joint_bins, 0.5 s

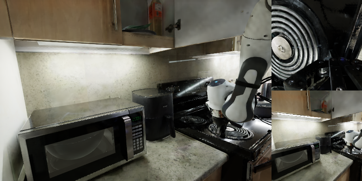R joints 3 19 -35 -140 -38 166 3, 442 -297 67, 4 -39 -92, -8 91 -40, 0. Camera 163 485 455, 80 -58 -15, -59 -81 -5

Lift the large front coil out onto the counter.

131 119 126 124 126 123 129 1
